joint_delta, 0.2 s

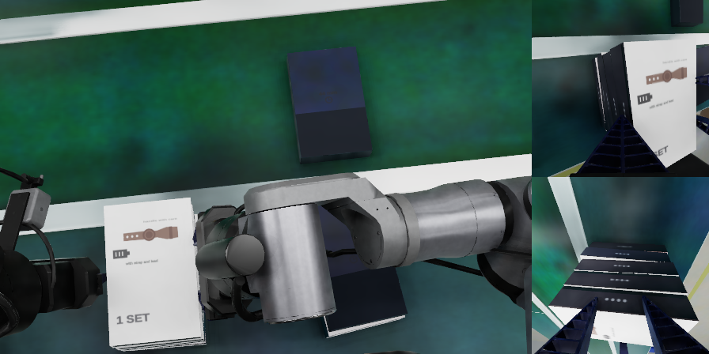R joints -72 -30 57 -118 -62 87 95, 289 82 164, 14 28 -95, -99 2 -14, 58. L joints -9 87 -10 -134 88 58 49, 291 205 165, 23 -42 -88, -12 -91 41, 0. Camera 139 16 1079, 27 -3 -96, -11 -99 0

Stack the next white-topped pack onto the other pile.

R507483495482495498495499 L532516522509522487527500
